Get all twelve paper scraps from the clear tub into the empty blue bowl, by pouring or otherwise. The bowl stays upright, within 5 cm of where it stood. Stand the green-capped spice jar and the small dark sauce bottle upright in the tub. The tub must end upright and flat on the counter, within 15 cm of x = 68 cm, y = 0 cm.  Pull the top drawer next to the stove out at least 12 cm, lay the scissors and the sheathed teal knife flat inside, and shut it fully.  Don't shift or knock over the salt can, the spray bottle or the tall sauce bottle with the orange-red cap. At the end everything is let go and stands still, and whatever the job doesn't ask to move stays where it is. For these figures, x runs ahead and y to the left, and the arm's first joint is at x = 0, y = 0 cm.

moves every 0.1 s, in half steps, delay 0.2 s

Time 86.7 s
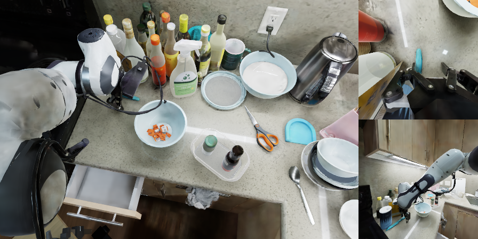C562 R449702371507600501469503405071e436580266

R491502516503496508500
R492500514503496508500
R492500514503496508500
R492500514503496508500
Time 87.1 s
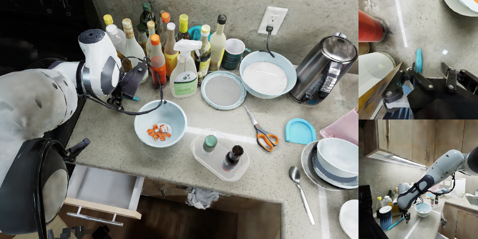C562 R449703371507600501469503405071e436581266

R495500513502496505500
R496500509
R498502506
R497502503
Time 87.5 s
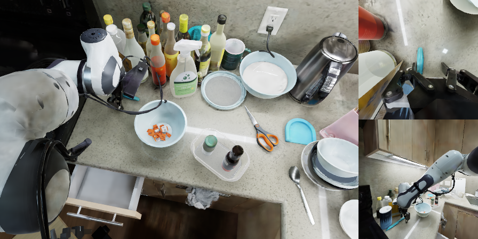C562 R449703373505600502470503405071e436581266

hold
hold
hold
hold
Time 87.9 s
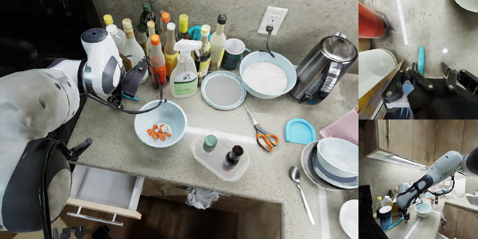C562 R448703373504600502470503405071e436582267

R501498498500500500460
R501498498500500500460
R501498498500500500460
R501498498500500500460
R501498498500500500460
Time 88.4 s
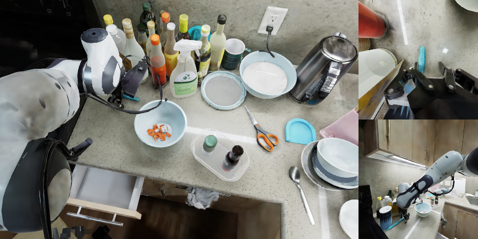C562 R448703373504600502470503405055e436582267

R501498498500500500460
R501500498500500500469
R502500496500500500478
R502500496500500500480
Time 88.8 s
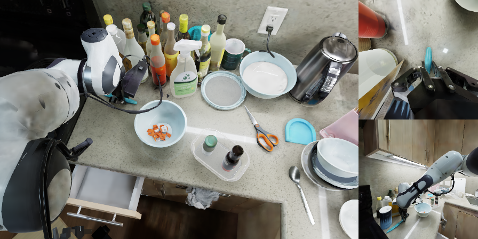C562 R448703374504600502470503405020e436582267

R500500496500500500480
R499500497500500500480
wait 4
R498496490
R497492486
R496480474
R496466464
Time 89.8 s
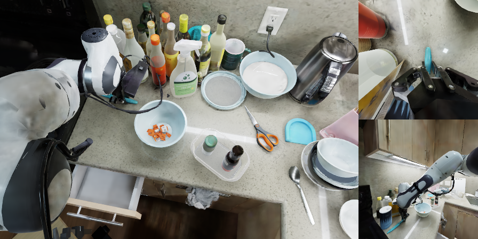C562 R448703374504600503470504405020e437582267

R494446456
R496428453
R495414455
R495410455
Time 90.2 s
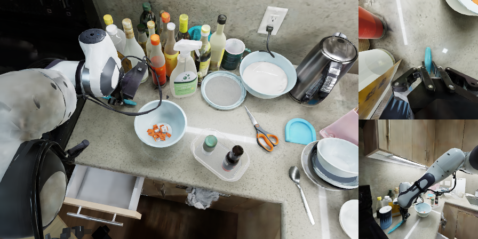C562 R448700370504600502471504404020e436577264

R496432464
R496456468
R498478473
R498490478
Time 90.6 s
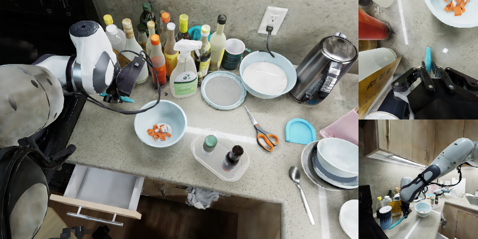C562 R447690368505600504471506405020e436570259

R499492482
R499490487
R500488489
R499488491
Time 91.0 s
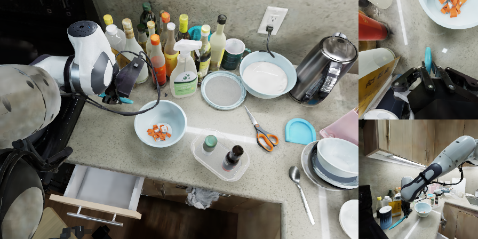C562 R447690366504600504471505405020e435568258

R500492494
R499498497
hold
hold
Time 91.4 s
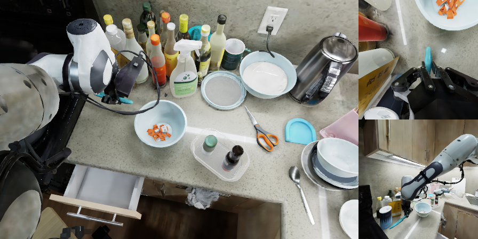C562 R447688365504600503470504405020e436567257

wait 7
R500496485
R497490466500502500490
R493482439499504497490
R492472416499506497490
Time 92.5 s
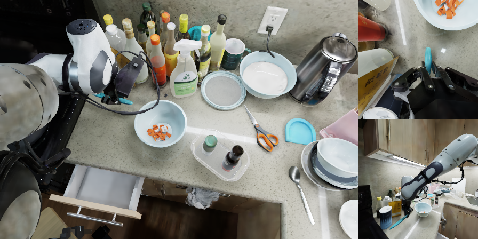C562 R447688364504600502470503405020e435567256

R491466403500508496490
R491462397500508494490
R491466392501508492490
R492470390501508492490
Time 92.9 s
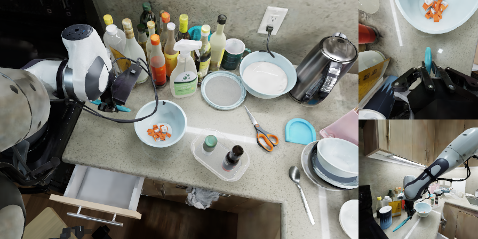C562 R445686352504600498469499405020e434561250

R493474391500506489490
R496476390498506488490
R497480393497506486490
R497482393497504486490
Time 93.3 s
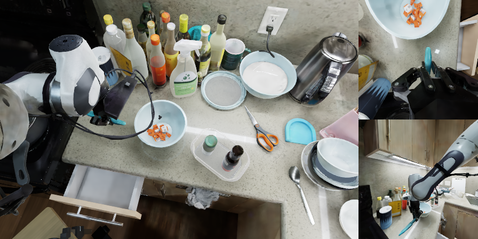C562 R444683339505600495467497406020e433554242

R498486395495504485490
R499490393495504485490
R501494394494504484490
R503496395492502484490
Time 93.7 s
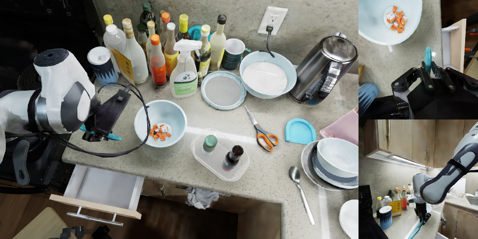C562 R442683324509599490466494406020e431548234

R503502395492502482490
R503504395491502481490
R505510396491500479490
R504516398491500479490
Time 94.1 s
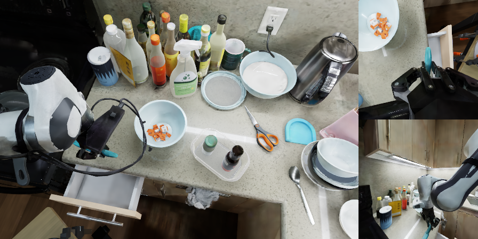C562 R441684310514598484465490407020e429545227

R506524403497500477490
R505530409499498476490
R507542421511498474490
R504552434520498474490
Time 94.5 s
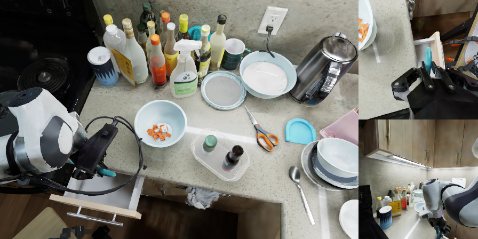C562 R441689295523595478465487407020e428543223

R502560453529500477490
R500562468534502480490
R501562487538508486490
R500564500539514490490
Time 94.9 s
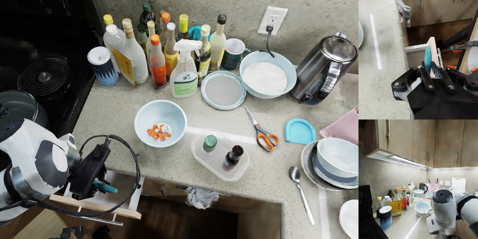C562 R443697284538591486465500406020e428544224

R498568510540522497490
R498570516540528502490
R497568518536536506490
R496566524533542509490
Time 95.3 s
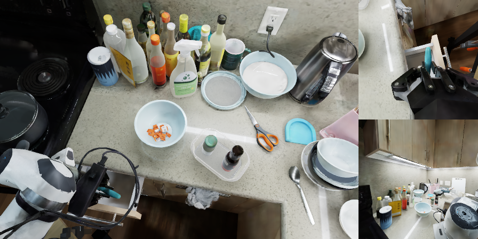C562 R445704283543590499460518410020e429545228

R497560529529546514490
R496554531526548515490
R496550526523550518490
R497546523520550519490
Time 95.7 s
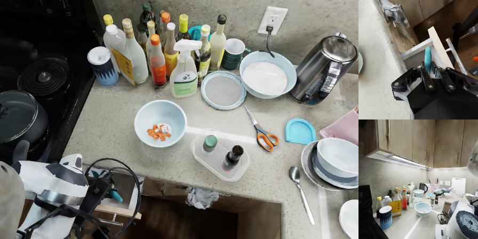C562 R446713285540591504439530427020e430550237

R496544520517550522490
R499540517514550523490
R500538515513552525490
R499538513513552525490
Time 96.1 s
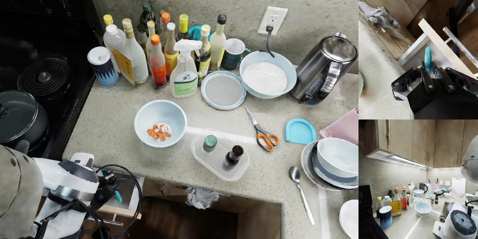C562 R446717287535594503423531444020e432553242

R497538512512554524490
R495538511512554524490
R495538511509554525490
R495536511509552525490
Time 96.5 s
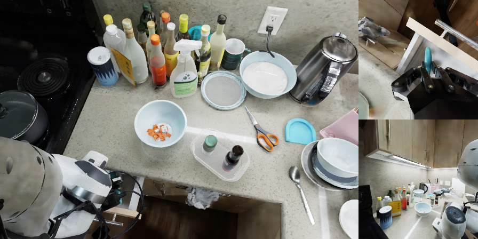C562 R446721288526597501409525468020e435556245

R497538512509552525490
R495540511509552525490
R491544511508548523490
R489544511507540520490
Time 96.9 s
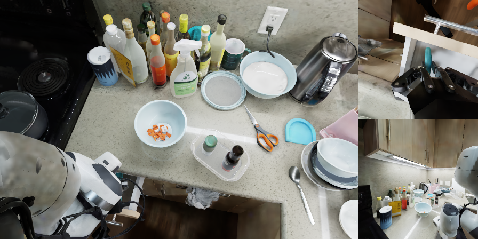C562 R447725288515599499401515493020e440559248

R486540512506532516490
R486532512505522513490
R486528512505514509490
R491526511504508506490
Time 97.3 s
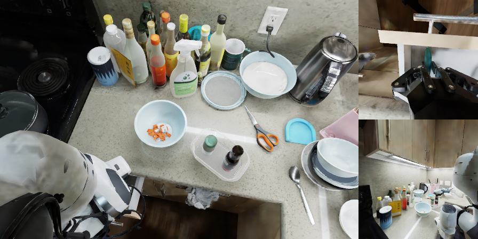C562 R448730288507600498401507512020e444563252

R491526511504506506490
R494526510505506504490
R494524508503504503490
R494518508
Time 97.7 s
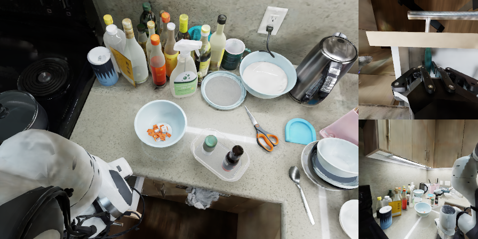C562 R447733288505600499401505516020e445566254

R494512508
R494508508
R494506508
R492506508
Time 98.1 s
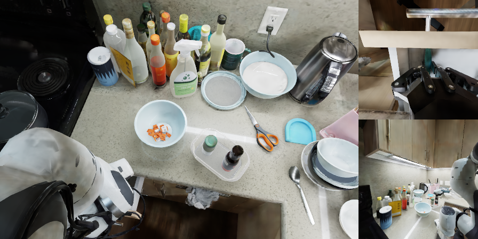C562 R447734288504600499401505517020e445568256

R495506507
R497504503
hold
hold
